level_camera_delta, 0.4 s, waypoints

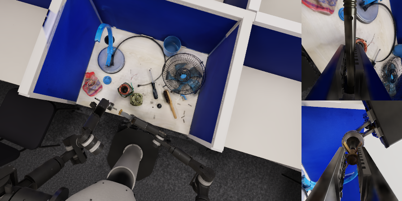R -157 1018 17, -82 -35 45, 31 -94 -16, 13. L -256 972 75, 7 82 56, 58 -49 65, 8. Camera 1228, 0 100 9, 100 0 0

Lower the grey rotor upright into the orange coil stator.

R497498503500500500487 L500500500500500500492
